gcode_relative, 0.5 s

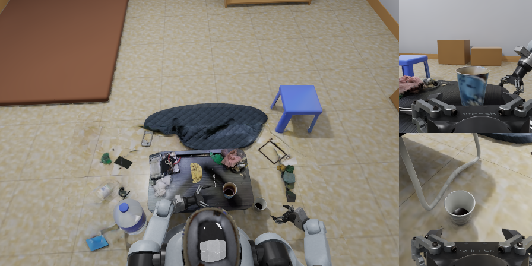R 313 -454 140, 53 36 -77, 55 -83 -1, 102. L 373 -77 324, 26 -96 -14, -97 -26 0, 102. Camera -91 25 1667, 55 -2 -84, -5 -100 -1

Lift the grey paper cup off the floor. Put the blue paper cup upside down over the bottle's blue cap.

T1 G91 G1 X47.9 Y62.5 Z-54.6 A0.5 B0.0 C10.6 S101.8
T2 G91 G1 X13.4 Y-61.4 Z-13.2
